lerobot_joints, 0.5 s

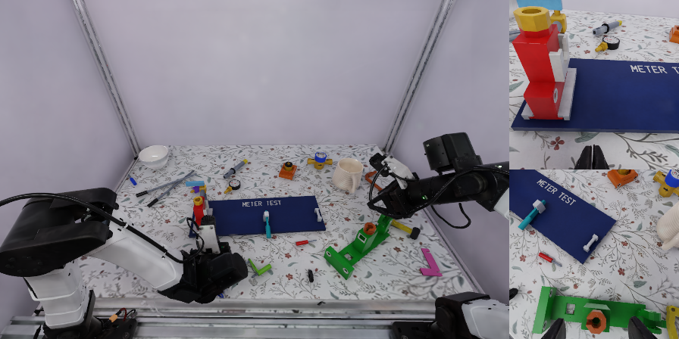R joints 10 57 52 -48 -21 -24, 249 -290 205, 50 44 -74, 66 -75 0, 48. L joints -74 106 38 9 -65 -59, 231 133 57, 94 2 -35, 4 -100 6, 0. Camera -173 6 660, 77 2 -64, 1 -100 -2
{"right_j1.pos": 10.4, "right_j2.pos": 56.9, "right_j3.pos": 51.8, "right_j4.pos": -47.6, "right_j5.pos": -20.6, "right_j6.pos": -23.7, "right_grip.pos": 53, "left_j1.pos": -74.4, "left_j2.pos": 106.2, "left_j3.pos": 38.3, "left_j4.pos": 9.3, "left_j5.pos": -64.9, "left_j6.pos": -59.3, "left_grip.pos": 0}

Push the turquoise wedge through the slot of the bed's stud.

{"right_j1.pos": 10.4, "right_j2.pos": 56.9, "right_j3.pos": 51.8, "right_j4.pos": -47.6, "right_j5.pos": -20.6, "right_j6.pos": -23.7, "right_grip.pos": 53, "left_j1.pos": -78.1, "left_j2.pos": 116.8, "left_j3.pos": 62.8, "left_j4.pos": -20.0, "left_j5.pos": -63.9, "left_j6.pos": -72.1, "left_grip.pos": 42}
